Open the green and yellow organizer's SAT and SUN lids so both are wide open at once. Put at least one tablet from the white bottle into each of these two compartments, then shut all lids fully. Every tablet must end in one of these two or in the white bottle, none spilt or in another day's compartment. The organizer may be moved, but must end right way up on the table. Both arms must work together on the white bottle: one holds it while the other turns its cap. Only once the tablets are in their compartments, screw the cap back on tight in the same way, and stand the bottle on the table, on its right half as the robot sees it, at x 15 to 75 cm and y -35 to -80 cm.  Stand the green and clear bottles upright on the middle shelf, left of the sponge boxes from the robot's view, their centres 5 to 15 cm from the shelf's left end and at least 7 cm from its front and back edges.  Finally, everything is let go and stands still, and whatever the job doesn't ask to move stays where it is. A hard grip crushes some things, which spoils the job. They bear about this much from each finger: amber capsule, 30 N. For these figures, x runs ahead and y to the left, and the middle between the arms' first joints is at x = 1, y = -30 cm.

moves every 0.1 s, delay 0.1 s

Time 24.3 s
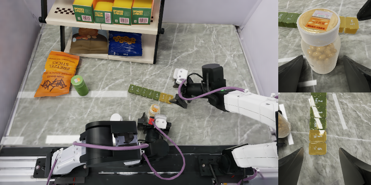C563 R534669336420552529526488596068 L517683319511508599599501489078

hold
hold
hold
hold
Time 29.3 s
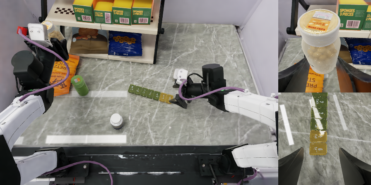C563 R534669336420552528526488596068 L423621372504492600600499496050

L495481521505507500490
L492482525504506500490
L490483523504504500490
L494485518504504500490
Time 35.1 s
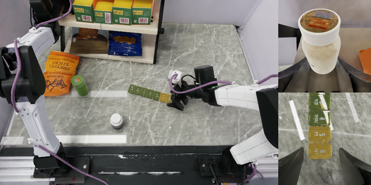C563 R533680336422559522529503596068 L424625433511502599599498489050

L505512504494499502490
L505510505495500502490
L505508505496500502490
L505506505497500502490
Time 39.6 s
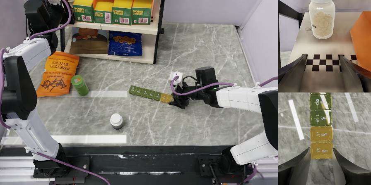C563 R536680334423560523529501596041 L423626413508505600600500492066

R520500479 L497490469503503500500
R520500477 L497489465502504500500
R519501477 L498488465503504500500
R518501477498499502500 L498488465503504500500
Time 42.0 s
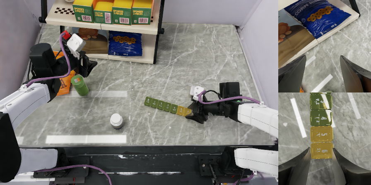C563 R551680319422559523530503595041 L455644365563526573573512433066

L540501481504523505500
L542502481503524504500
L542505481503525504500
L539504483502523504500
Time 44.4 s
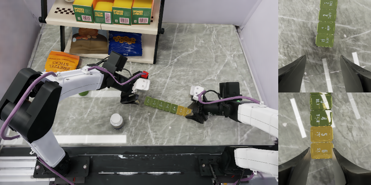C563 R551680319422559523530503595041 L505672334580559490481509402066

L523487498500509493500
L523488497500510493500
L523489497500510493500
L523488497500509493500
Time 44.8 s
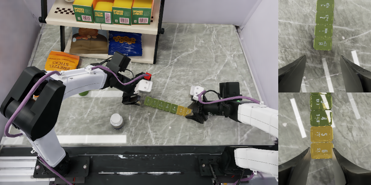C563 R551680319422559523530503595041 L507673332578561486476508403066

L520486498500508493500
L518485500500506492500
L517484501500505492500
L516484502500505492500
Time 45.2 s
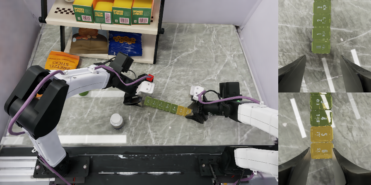C563 R551680319422559523530503595041 L508673332578561484474508404066

L516484502500505492500
L516484502500505492500
L515486501500504492500
L510491498499504494500
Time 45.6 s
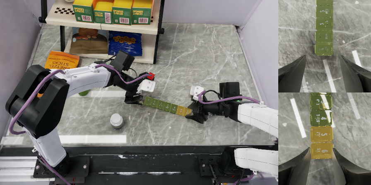C563 R551680319422559523530503595041 L510671333579558483473510404066

L506495497499502496500
L504497500
L502498501
L501499502
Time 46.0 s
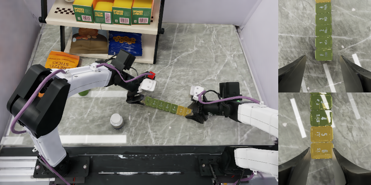C563 R551680319422559523530503595041 L512670332581555480471509405066

hold
hold
hold
hold
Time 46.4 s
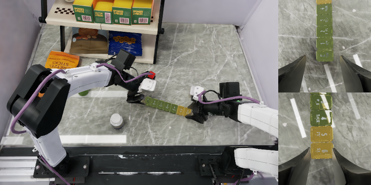C563 R551680319422559523530503595041 L512669332581555481471510405066

hold
L502510500497499502500
L504518500496499503500
L505522500494498504500
L504522500495498504500
L503516502496498504500
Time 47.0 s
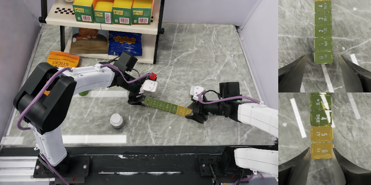C563 R551680319422559523530503595041 L513675331580556478471504404066

L502512504498498503500
L501508504499498503500
L500509502499499503500
L499510502499499503500
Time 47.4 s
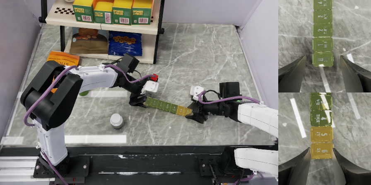C563 R551680319422559523530503595041 L514678332579556477471502404066

L499512502498499503500
L498513502498499504500
L498510502499499503500
L499506502
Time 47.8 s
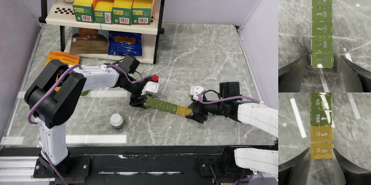C563 R551680319422559523530503595041 L514680332579557476471499404066

L498504502
L498504502
L498504502
L498504502
L498503502
L498502502
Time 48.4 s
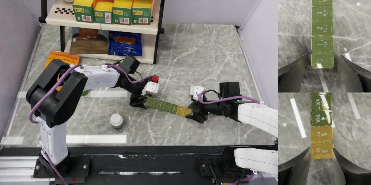C563 R551679320422559523530503595041 L514681332578557476471499404066

L499501501
hold
hold
hold
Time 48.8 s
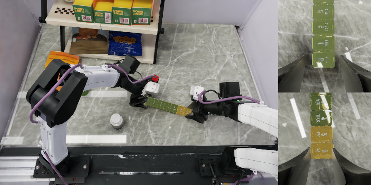C563 R551679320422559523530503595041 L514681332578558477472500404066

hold
L500500499499500500471
L500500499499500500471
L500500499499500500479
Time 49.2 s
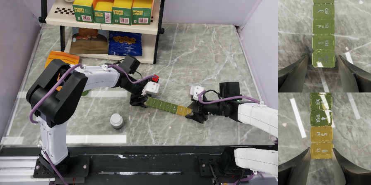C563 R551679320422559523530503595041 L514681332578559477472499404042

hold
hold
hold
L500500499500500500506
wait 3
L500499500497500501500
L500499500494500502500
L500498500488500503500
L500497500483500504500
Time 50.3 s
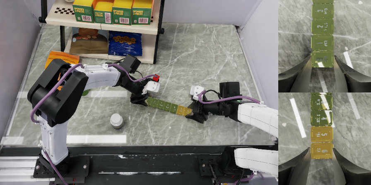C563 R551680320423559523531503595041 L514681332576559475472495404042

L499496499480499504500
L498496497477499505500
R498499499 L498496494476499505500
R498500499 L498496494475499505500
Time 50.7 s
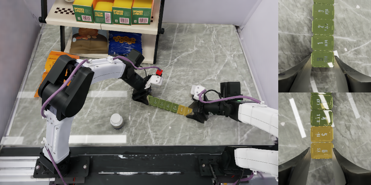C563 R552680320423559524532503595041 L515680334573559465473478406043

R498500499 L498496494477499504500
R498500499 L497497494480499503500
R498499499 L497498493486499501500
R498499499 L497498493490499500500
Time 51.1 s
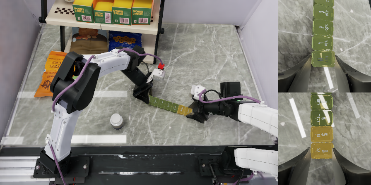C563 R552680320423559524532503595041 L515680334570557456475462411045

R498500499 L497499493493499499514
R498500499 L497499494493499499514
L497499495494499499513
L498499496495500499500
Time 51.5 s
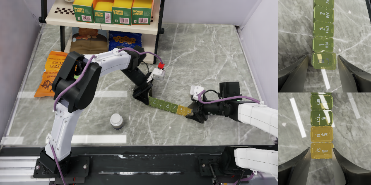C563 R551680319423559523530503595041 L515680333570555454475459412058

L499497498
L499497501
L499498503
L502500510510499497500
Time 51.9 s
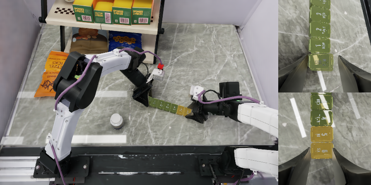C563 R551680319423559523530503595041 L515679332570553452475455414059

L505502516518499495500
L505501515524499494500
L504495514528499493500
L503492514530498494500
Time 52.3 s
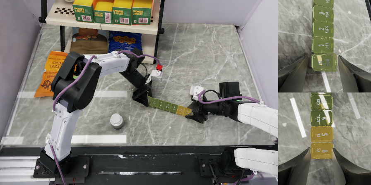C563 R551680320423559523530503595041 L514681333574554459473468409059

L503490516531498493500
L504490515530498494500
L504490512530499494500
L503492504523500496500
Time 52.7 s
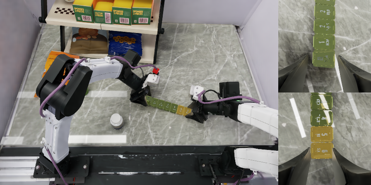C563 R551679320423559523530502595041 L514680334577556470473486405059

L501493496517500497500
L503489504515500497500
L505486512514499497500
L507480521514498497500
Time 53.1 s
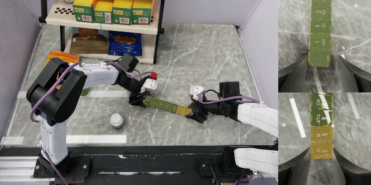C563 R551679320423559523530502595041 L513680332579555474473494404059

L507476524515497497500
L509476532515497497500
L510478539515496496500
L512484545514496497500
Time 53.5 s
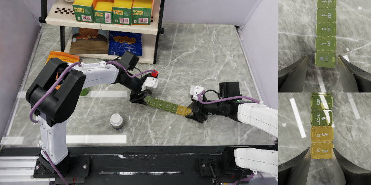C563 R551680320422559523530502595041 L516676336581554477473500404059

L509495547512495498500
L507507544509495500500
L505513539508495501500
L503508528507496501500
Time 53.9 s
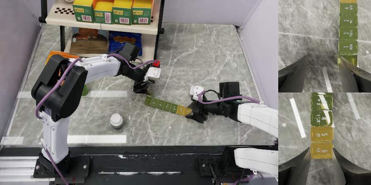C563 R551679320422559523530502595041 L519676347583553482476505403059

L502502521508497501500
L501498517508497501500
L502498515508498501500
L502485512508498501510
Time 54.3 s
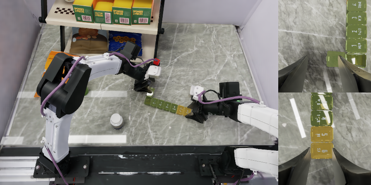C563 R551679320422559523530502595041 L519676349583553483477505403060

L502472508509498500510
L506466494508499501507
L509462479508499502500
L511460473508499502500
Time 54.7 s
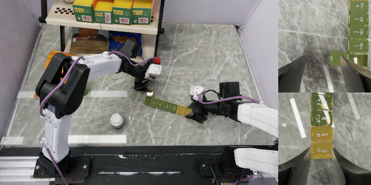C563 R551679320422559523530502595041 L520669349583554486477510403068

L518473464501496508500
L521488466494492514500
L514500477493490514500
L508504480496493512500
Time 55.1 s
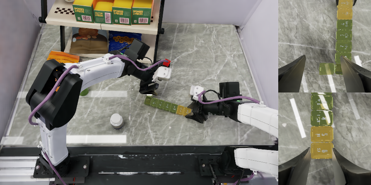C563 R551679320422559523530502595041 L526665338579559485477506403068

L503506485500495508500
L502507484502498506500
L503507482502499505500
L503506482503500504500
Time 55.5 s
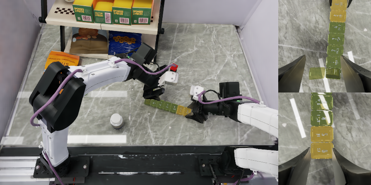C563 R551679320422559523530502595041 L527668333575564484478501403068

L502501489503499503500
L501499492505500501500
L500498493506501500500
L500499491506502499500
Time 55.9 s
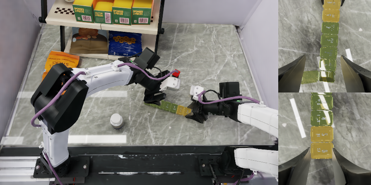C563 R551679320422559523530502595041 L527671331573566482477500403068

L501498490507503499500
L502496491509504498500
L503493494509504497500
L503492496509503497500
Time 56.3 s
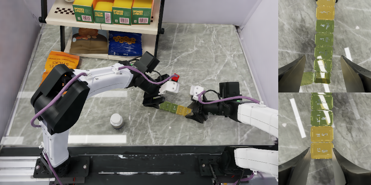C563 R551679320422559523530502595041 L526673328573566481474501403068

L503490499508501497500
L503490499507501498500
L503490499507501498500
L503490499506501498500
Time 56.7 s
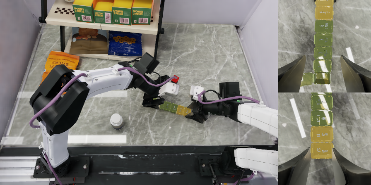C563 R551679320422559523530502595041 L526672328573566482473503404068

L502491499506501498500
L501495500504500499500
hold
L499503501
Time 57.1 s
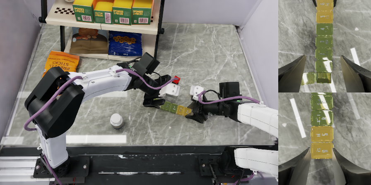C563 R551679320422559523530502595041 L527669328574565485473508404068

L499504500
L500503499
L500503499
L500503499
L500503499
L500503499
L500503499
L500502499
L500503499
L500502499
L500502499
L500502499
L500502499
L500502499
L499502500
hold
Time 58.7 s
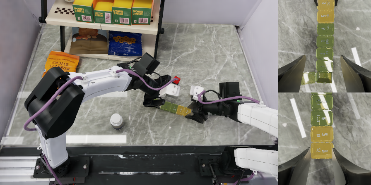C563 R551680319422559523530503595041 L527670328574565485473508404068

hold
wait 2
L500509500498501501500
L500518501497502503500
L500522501496502504500
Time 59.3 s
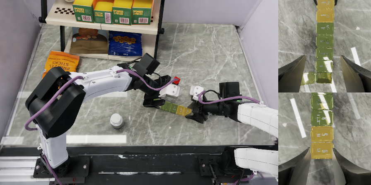C563 R551680319422559523530503595041 L527672328573567484473506404068

L501519502496503503500
L503510504498502501500
L505504506
L505505505499502499500
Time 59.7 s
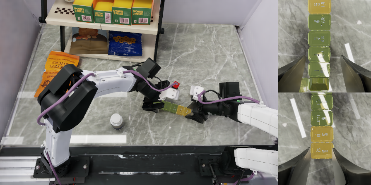C563 R551680319422559523530503595041 L526681327568570479472499404068

L505506505
L505502506
L504497505
L505492506501501497500
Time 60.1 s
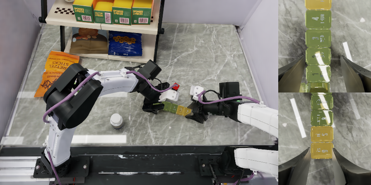C563 R551680319422559523530503595041 L526684327567571478471497404068

L505491506501501497500
L505491506501501497500
L504493504501501497500
L502496501500501499460
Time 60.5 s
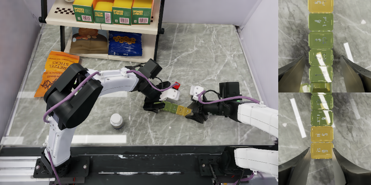C563 R551680319422559523530503595041 L527682328568569478470499405063

L500499500500500500460
L500499500500500500460
L500499500500500500460
L500500500500500500460
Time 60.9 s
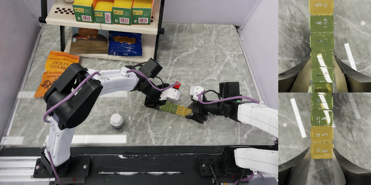C563 R551680319422559523530503595041 L527682328568569478470499405041

L500500500500500500460
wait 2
R501499500498500500500
R501498500495500501500
R500497501489500503500
R500496501483501505500
R500495501480500506500
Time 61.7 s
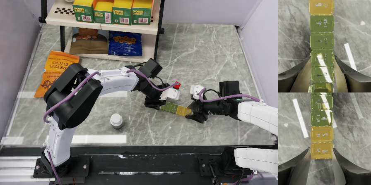C563 R551679320421558519530510595041 L527682328568569477470499405041

R501495501479500506500
R501495500478501507500
R501495499478501507500
R501495498481501506500
